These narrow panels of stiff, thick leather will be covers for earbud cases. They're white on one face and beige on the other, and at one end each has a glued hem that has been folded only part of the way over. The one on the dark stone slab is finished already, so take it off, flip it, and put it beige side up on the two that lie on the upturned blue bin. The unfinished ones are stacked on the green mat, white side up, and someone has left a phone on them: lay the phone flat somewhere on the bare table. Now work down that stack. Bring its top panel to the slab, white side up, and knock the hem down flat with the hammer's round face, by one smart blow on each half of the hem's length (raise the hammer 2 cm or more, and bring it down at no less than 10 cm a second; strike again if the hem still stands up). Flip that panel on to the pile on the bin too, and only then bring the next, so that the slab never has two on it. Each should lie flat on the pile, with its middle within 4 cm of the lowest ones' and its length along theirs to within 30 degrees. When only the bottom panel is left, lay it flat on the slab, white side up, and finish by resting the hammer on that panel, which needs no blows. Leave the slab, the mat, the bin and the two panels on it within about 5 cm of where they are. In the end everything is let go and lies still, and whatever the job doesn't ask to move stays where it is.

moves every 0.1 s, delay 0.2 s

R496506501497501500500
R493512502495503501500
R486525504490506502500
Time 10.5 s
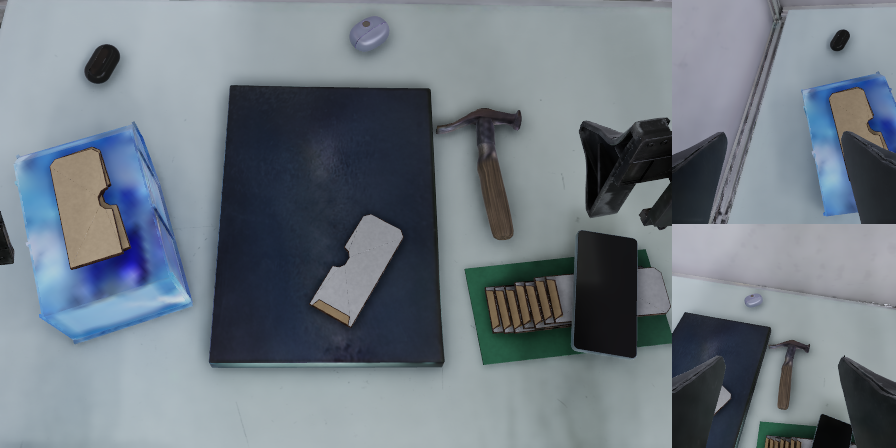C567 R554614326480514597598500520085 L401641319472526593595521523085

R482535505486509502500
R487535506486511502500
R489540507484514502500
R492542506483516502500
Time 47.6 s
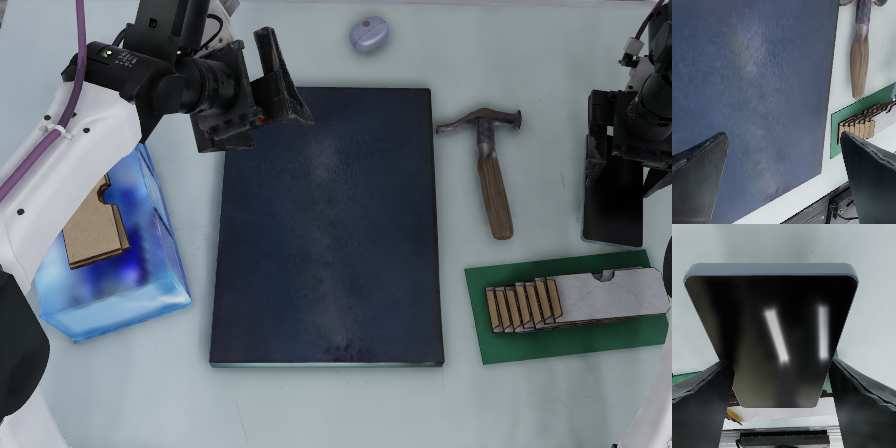C567 R588707357498600500599502483070 L477679359550576541583444502083

R506507512497500501490
R505508506
R503507500
R502506497
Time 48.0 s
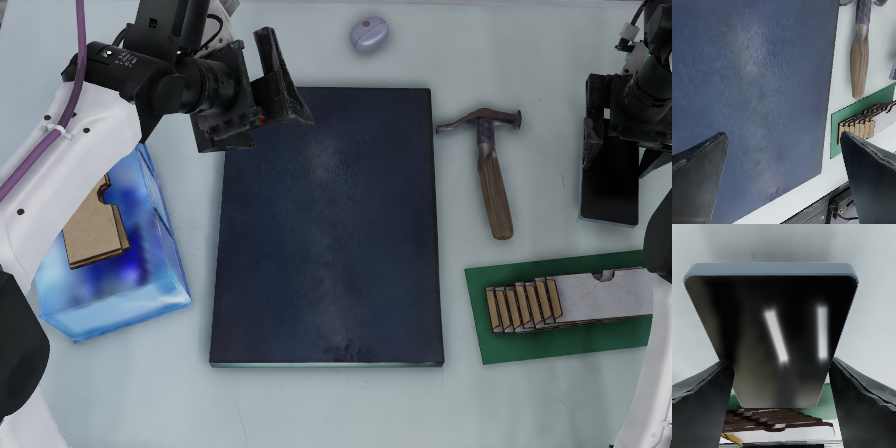C567 R590712366498600499599502483070 L477679359550576541583444502083

R501505499
R501505499
R501505499
R501507499
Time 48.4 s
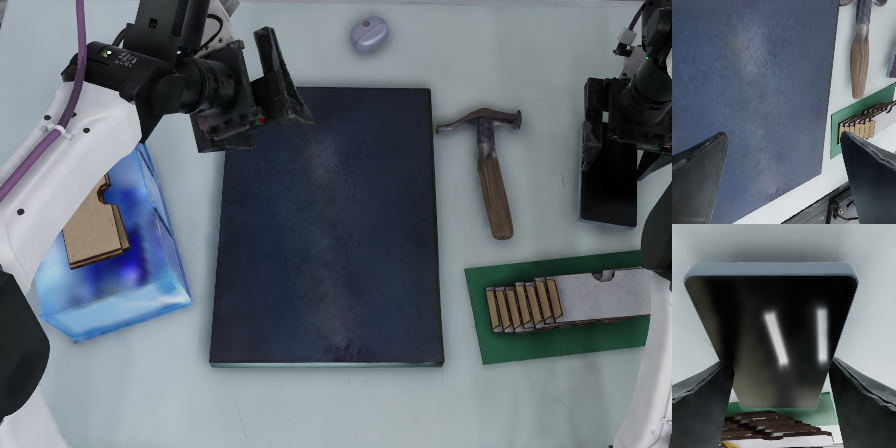C567 R590715366498600498599502483070 L477679359550576541583444502083

R501508498
R501506499
R501506499
R501504499
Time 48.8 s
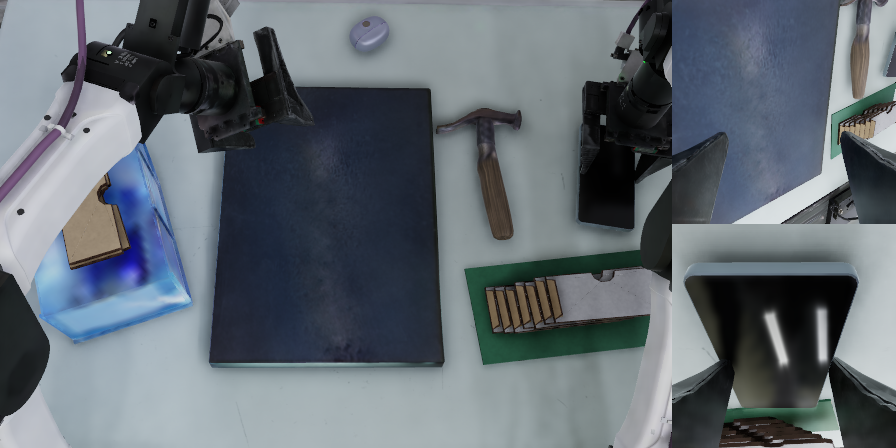C567 R590717366498600498599502483070 L477679359550576541583444502083

R501503499
hold
hold
hold
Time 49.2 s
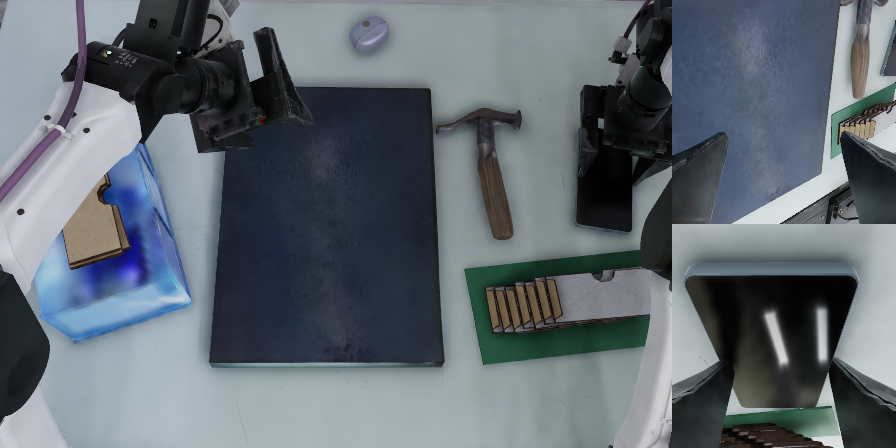C567 R590719366498600498599502483070 L477679359550576541583444502083

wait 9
R501499499500500500516
R501499499500500500516
R501499499500500500513
R499498502
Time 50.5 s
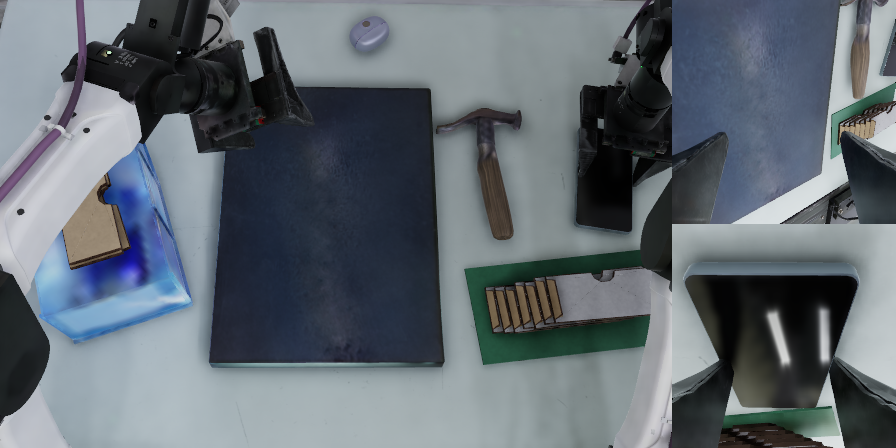C567 R590719365497600497599502483077 L477679359550576541583444502083

R498492502
R498487502
R499474502
R498461502
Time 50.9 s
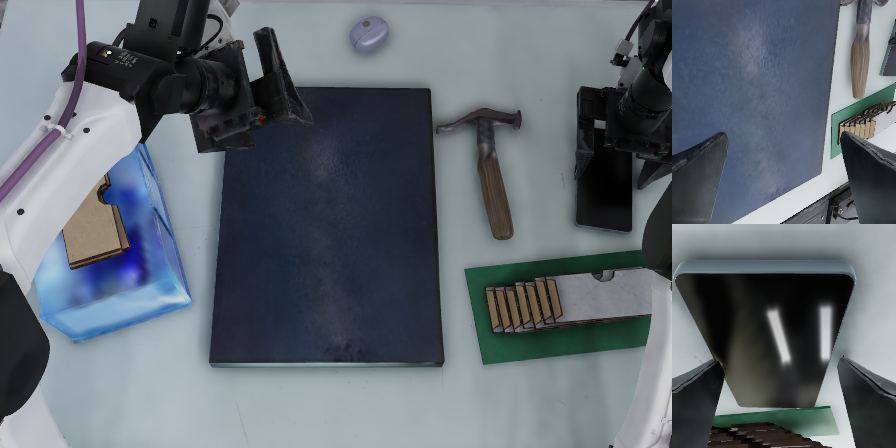C567 R591719365497600497599502483084 L477679359550576541583444502083

R497457498502495500500
R495463490501491501500
R491475478499484502500
R489476476501479503500
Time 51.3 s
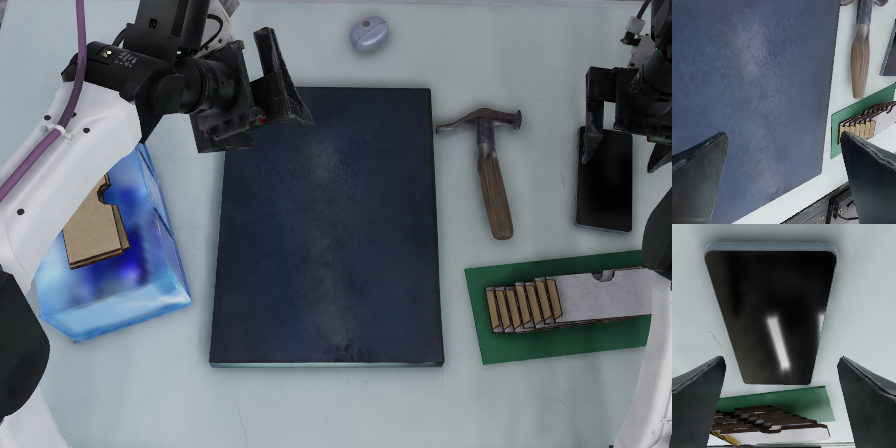C567 R591711367498600500599502484084 L477679359550576541583444502083

R488476478505475504500
R489478486510472504500
R488483489511471504500
R487486490511470505500
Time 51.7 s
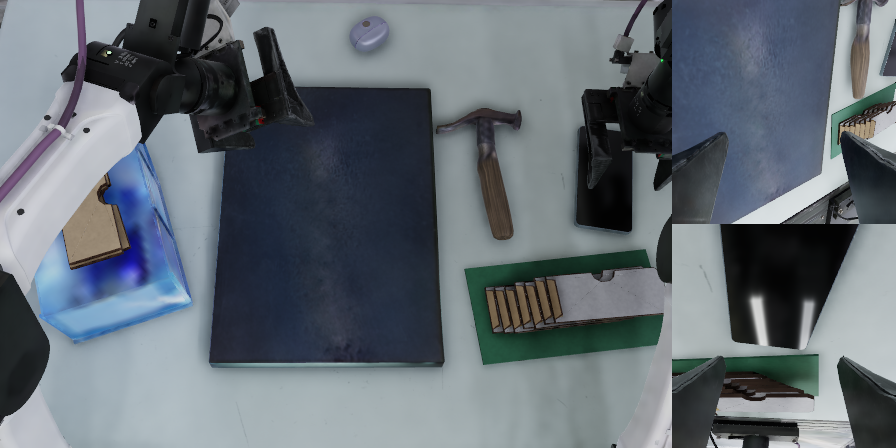C567 R589706356494600495600506501084 L477679359550576541583444502083

R485488491510469505500
R485489490510469505500
R484489489510469505500
R484489488510469505500
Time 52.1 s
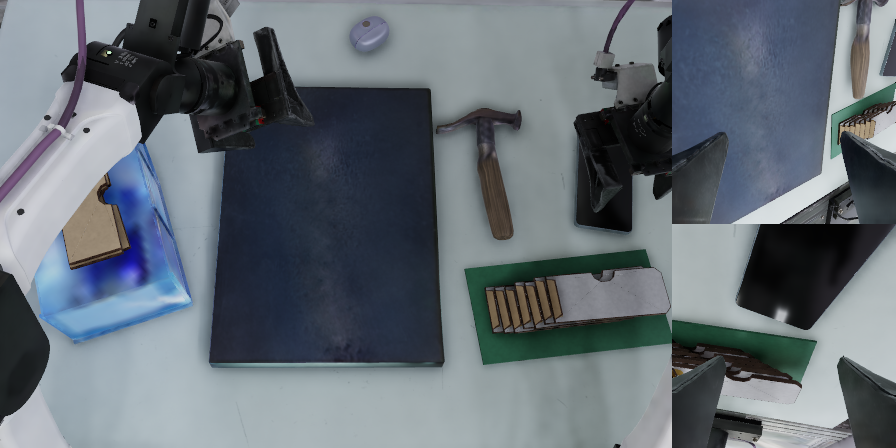C567 R587703349490599498596510527084 L477679359550576541583444502083

R485490488510469505500
R484491487509469506500
R484493487509469506500
R484494486509469506500
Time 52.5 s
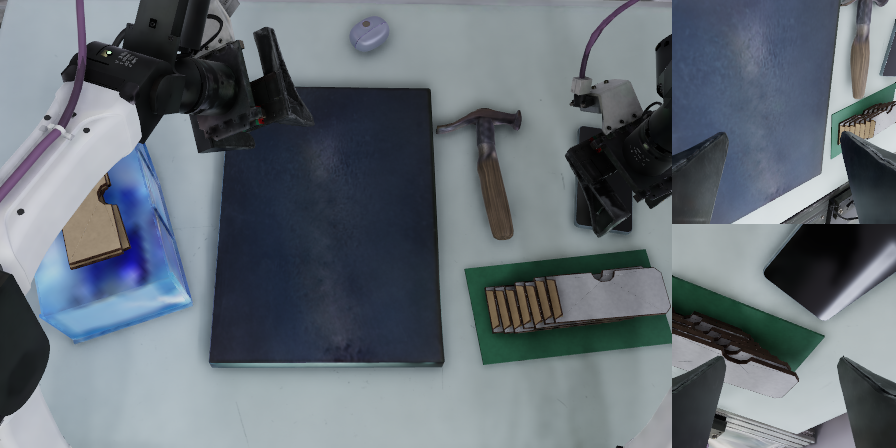C567 R584702342486599500584512552084 L477679359550576541583444502083

R483495485509469506500
R483495485509469506500
R483495486508469506500
R483497485508468506500
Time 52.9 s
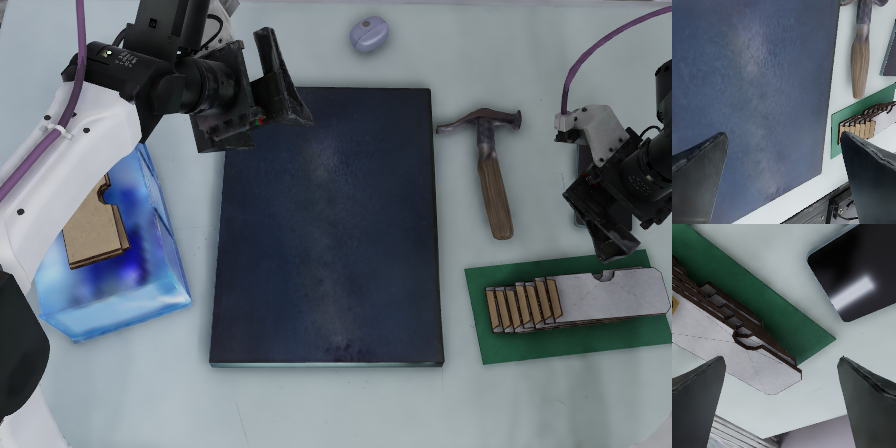C567 R581701335481598501567513573084 L477679359550576541583444502083

R483498484507468506500
R482499483507468507500
R482499483507469507500
R482500482507469507500
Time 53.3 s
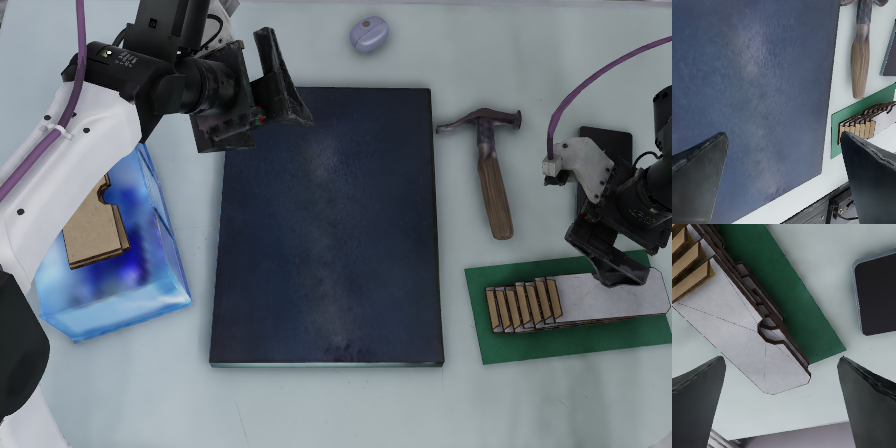C567 R578701328476597500544511589084 L477679359550576541583444502083

R482501481506470507500
R483501484506471507500
R484500489505477506500
R486502491503481505500
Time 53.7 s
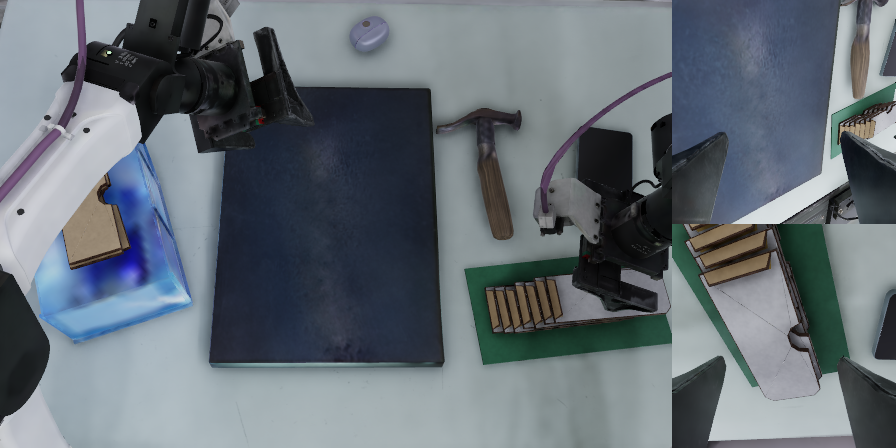C567 R575702321472596498518507598084 L477679359550576541583444502083

R487504492502485505500
R488505492501487504500
R488505493501489504500
R489505496502491504500
